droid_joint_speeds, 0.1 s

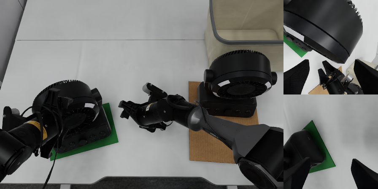R joints 44 112 -70 26 27 42, 298 48 92, 19 49 -85, -27 -81 -53, 69. L joints -30 53 -48 14 52 -112, 238 214 269, 62 -16 -76, 74 -21 64, 75. Camera 0 3 854, 45 2 -89, 2 -100 -2

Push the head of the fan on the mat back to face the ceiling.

[0.11, -0.04, 0.30, 0.05, -0.40, -0.45, 0.30, 1.03, 0.29, -0.41, -0.86, -0.04, 1.35, 0.25]
